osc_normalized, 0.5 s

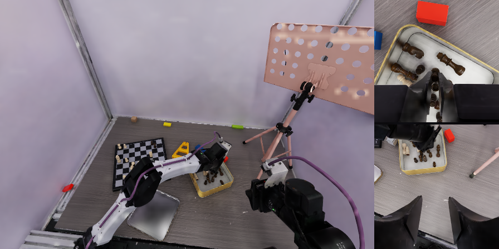R 183 -239 267, 80 29 -52, 34 -94 0, 45. L 398 -142 50, 57 -39 -73, -56 -83 0, 11. Camera -89 -22 828, 71 5 -71, 9 -100 3

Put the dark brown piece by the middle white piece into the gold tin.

[0.000, 0.000, 0.000, 0.000, 0.000, 0.000, -0.05, -0.008, -0.003, -0.012, 0.007, -0.001, -0.004, 0.39]
